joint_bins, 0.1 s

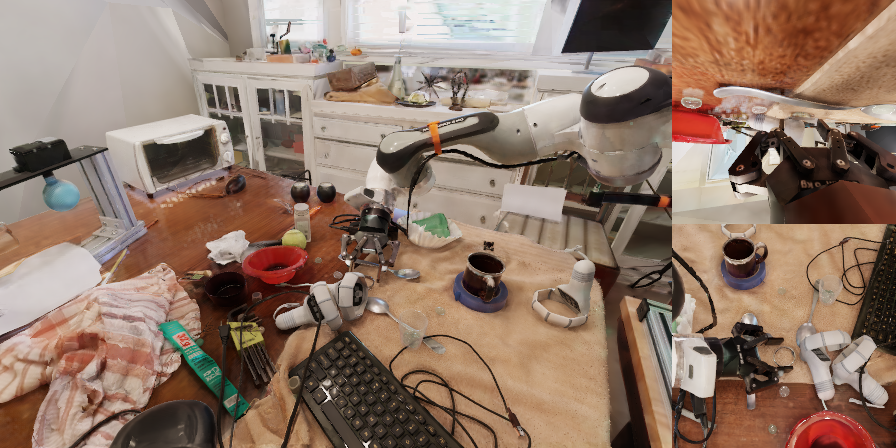R joints -51 81 56 -71 -7 100 -117, 627 18 26, -24 83 -49, -96 -28 0, 57. Camera 381 537 512, 45 -73 -52, -85 -52 -1

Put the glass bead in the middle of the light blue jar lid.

127 127 128 127 128 128 128 170
